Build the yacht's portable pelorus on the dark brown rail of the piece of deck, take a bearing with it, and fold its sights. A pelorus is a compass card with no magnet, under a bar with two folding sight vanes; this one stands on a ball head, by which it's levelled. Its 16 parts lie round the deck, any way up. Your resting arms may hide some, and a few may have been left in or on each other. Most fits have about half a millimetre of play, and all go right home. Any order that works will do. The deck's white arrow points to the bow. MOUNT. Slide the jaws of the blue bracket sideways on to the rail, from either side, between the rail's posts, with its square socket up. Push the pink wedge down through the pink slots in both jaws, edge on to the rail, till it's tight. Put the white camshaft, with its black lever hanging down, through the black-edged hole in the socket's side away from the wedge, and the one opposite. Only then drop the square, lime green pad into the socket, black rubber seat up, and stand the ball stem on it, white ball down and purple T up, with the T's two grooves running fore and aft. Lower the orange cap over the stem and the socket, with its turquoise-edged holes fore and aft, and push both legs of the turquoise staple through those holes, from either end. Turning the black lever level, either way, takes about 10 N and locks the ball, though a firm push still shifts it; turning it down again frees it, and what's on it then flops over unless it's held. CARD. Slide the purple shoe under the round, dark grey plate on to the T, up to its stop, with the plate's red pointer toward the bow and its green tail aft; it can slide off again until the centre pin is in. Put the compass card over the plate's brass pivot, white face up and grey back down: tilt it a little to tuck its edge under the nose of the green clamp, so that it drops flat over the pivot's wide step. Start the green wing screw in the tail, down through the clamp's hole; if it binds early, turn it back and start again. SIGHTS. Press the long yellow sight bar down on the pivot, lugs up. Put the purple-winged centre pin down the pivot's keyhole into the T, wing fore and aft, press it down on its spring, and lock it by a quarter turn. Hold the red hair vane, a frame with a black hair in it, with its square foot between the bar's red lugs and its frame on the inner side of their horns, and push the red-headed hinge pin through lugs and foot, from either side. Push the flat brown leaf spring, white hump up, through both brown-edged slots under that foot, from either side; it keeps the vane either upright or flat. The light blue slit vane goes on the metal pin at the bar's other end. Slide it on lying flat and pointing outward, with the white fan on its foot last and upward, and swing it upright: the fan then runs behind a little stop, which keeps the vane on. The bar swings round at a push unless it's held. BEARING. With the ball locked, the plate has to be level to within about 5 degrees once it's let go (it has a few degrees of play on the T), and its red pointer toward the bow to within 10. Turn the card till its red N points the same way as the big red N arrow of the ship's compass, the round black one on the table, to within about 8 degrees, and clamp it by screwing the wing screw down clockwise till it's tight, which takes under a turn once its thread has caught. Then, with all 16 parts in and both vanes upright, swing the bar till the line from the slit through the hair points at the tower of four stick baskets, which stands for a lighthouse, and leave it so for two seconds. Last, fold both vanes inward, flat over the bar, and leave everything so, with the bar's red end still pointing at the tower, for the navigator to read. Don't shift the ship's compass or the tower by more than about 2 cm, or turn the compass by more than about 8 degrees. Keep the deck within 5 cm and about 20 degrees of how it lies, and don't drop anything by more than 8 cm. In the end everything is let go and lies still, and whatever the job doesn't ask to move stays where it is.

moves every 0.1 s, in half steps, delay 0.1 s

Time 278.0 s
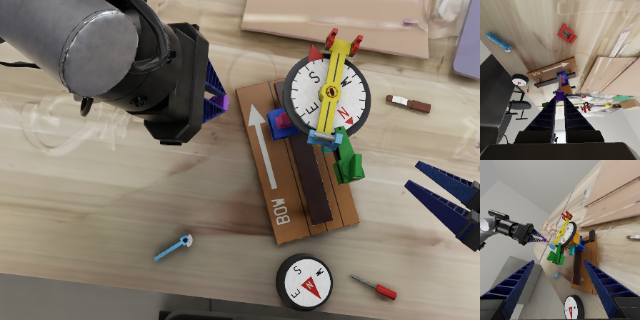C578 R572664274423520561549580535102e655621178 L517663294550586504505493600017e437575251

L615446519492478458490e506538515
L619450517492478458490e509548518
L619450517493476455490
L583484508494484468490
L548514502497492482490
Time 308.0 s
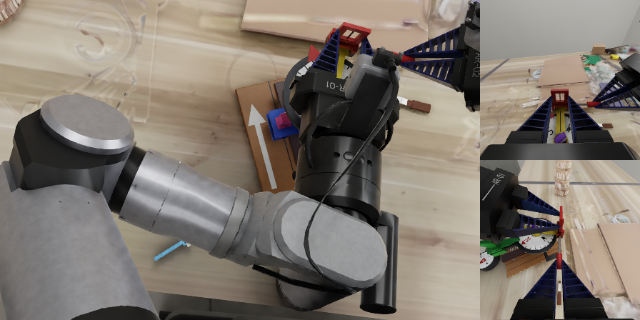C578 R571668310426565518520496598011e655617241 L553659315520524595598503478033e478628266

R494500502
R492500501
R492500501
R493500503
R493500503
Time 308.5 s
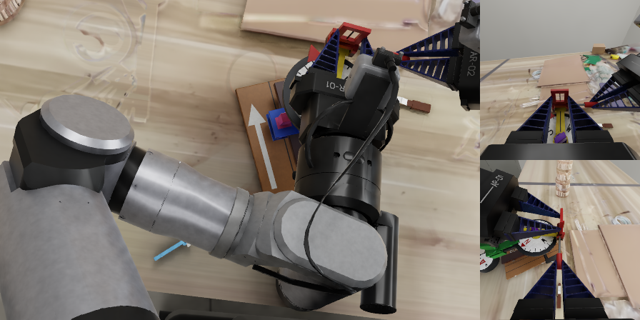C578 R569668310425564517519496598011e654618242 L553659315520524595598503478033e478628266

R493500503
R493500503
R488500503
R486500501
R487500501
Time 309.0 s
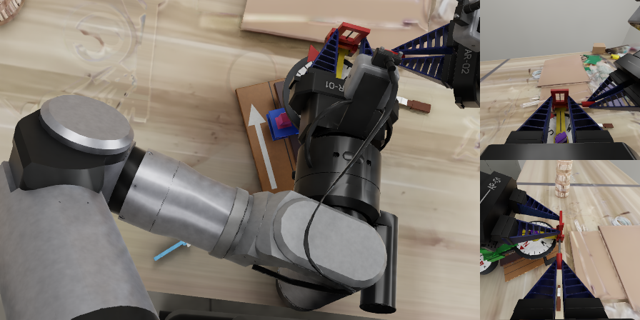C578 R568668311426564518520496598011e653618243 L552659315520524595598504478033e478628266

R488500503
R486500503
R487500501
R488500503
R488500503
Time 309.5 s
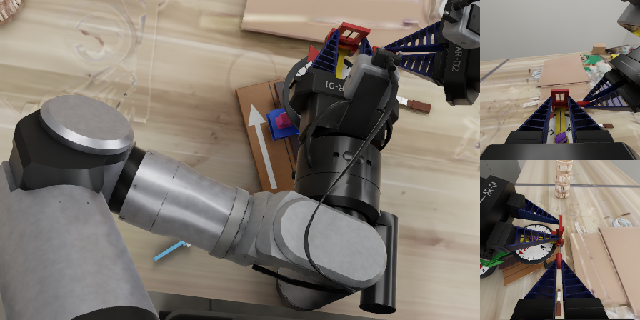C578 R565668311425564518520496598011e652618244 L552659315520524595598504478033e478628266

R487500501
R490500502
R490500502
R492500501
R494500500
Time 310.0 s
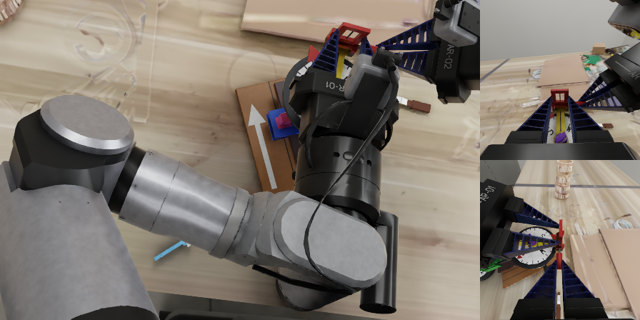C578 R563668312425564518519496598011e650619245 L553659315520524595598504478033e478628266

R490500502
R487500501
R490500502
R492500501
R492500501
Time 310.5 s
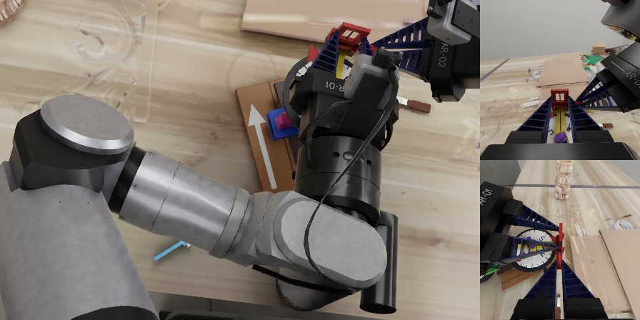C578 R561668312426564518519496598011e649619246 L553659315520524595598504478033e478628266

R492500501
R496500500
hold
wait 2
R497500499500500500514
R497500499500500500508
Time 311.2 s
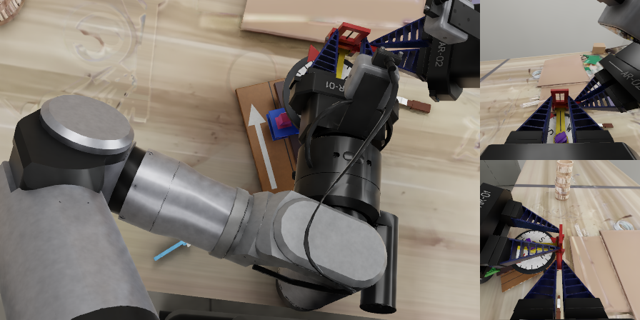C578 R560668312426564518520496598012e649619247 L553659315520524595598503478033e478628266

R497500499500500500505
hold
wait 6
R514484499
R528470495
R565506491496502484500
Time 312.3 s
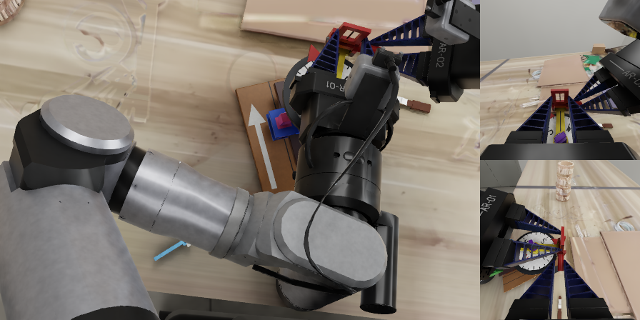C578 R561666312425564517519496598019e650618246 L553659315520524595598503478033e478628266

R587550487492504469500
R595580484488504459500
R590588484488502458500
R591596485488502458516
R594594487488504458516
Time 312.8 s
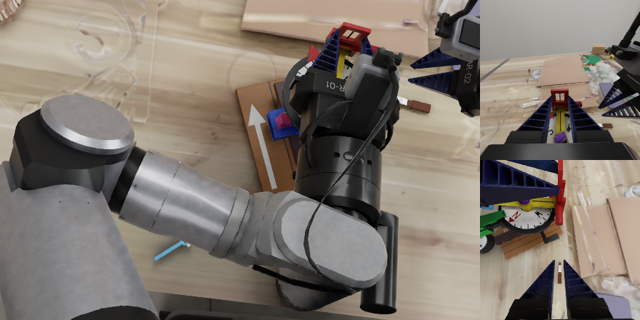C578 R581681309447584513520498598022e653614247 L553659315520524595598503478033e478628266

R580584485488504464510
R566572487488502470500
R550554491491502478500
R538538493495502483500
R519520494496502491500
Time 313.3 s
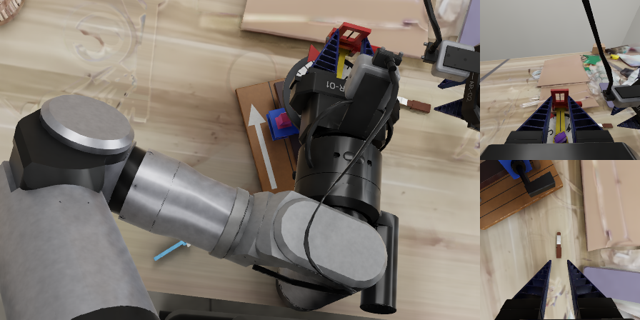C578 R598698306472596507522500597034e650615249 L553659315520524595598503478033e478628266

R507508495
hold
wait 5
R497516499501500502492
R494528500501498504492
R495532498500498506495
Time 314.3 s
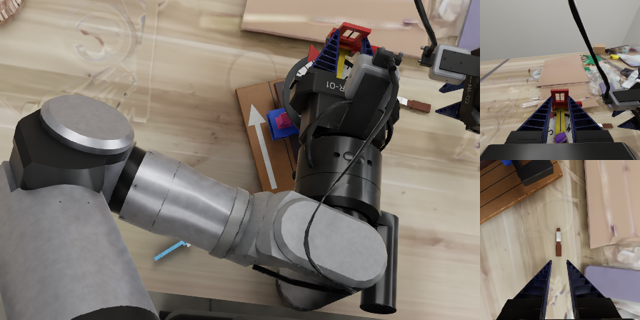C578 R599702306474596506523500597030e649616250 L553659315520524595598503478033e478628266

R496526500
R497520499
R496516501
R498514501
R498514501
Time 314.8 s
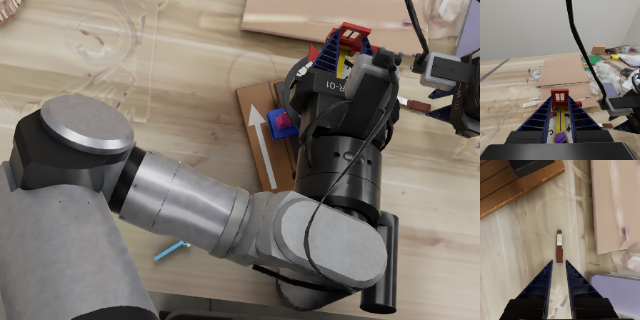C578 R598707306472596506522501597027e647618249 L553659315520524595598503478033e478628266

R498514501
R498514501501500502500
R498510501
R500506500
R498502501
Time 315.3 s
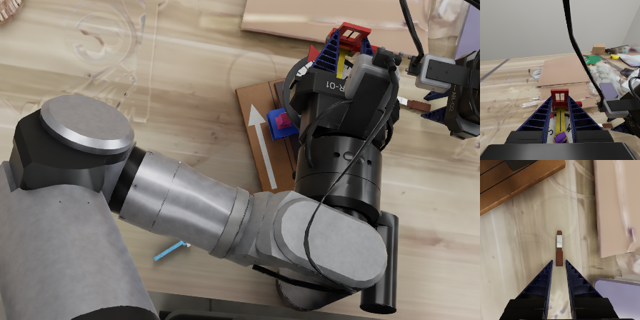C578 R598710306471596506522501597027e646620249 L553659315520524595598503478033e478628266

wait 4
R500502500
R500504500498502501500
R499504498498502501473
R500502500498500501473
R500500500500500500486
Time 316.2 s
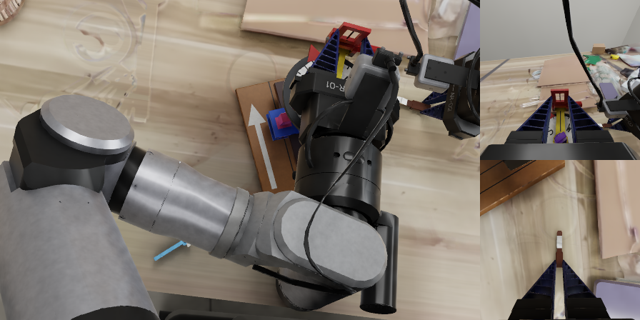C578 R597711306470595505523502597014e646620249 L553659315520524595598503478033e478628266

R500500500500500500488
R500500500500500500488
R500500500500500500488
hold
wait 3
L501500502493500503490
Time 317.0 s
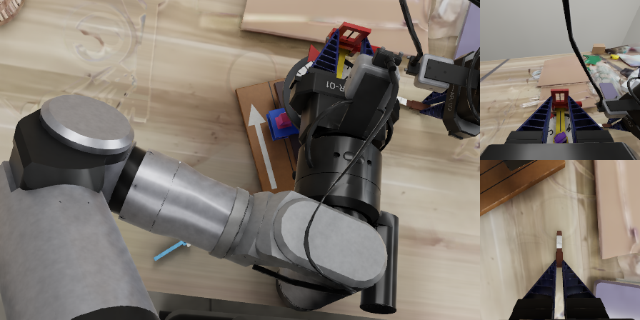C578 R597711306470595505523502597013e646620249 L553659315520524595598503478033e478628266

L501500504483500505490
L503494503487500501490
L503494501e496508491
Le496510489
hold
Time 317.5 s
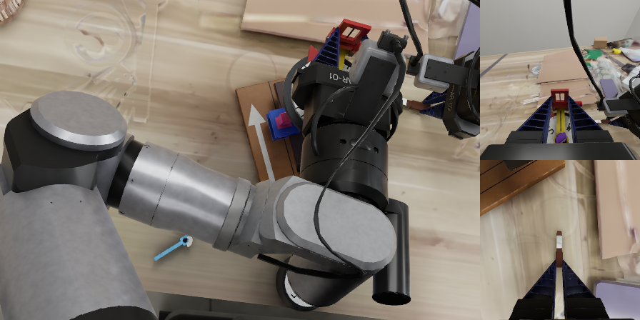C578 R597711306470595505523502597013e646620249 L553659316520532593598504478033e478627266

hold
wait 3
L500500500500500500514
L500500500500500500508
L500500500500500500506
hold
